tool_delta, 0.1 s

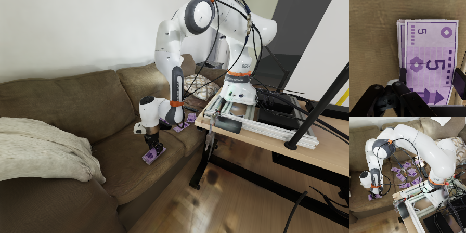R -123 580 489, 1 100 -1, 76 -1 -65, 62. Camera 779, 0 56 83, 100 0 0

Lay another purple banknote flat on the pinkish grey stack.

R497494506501501498460
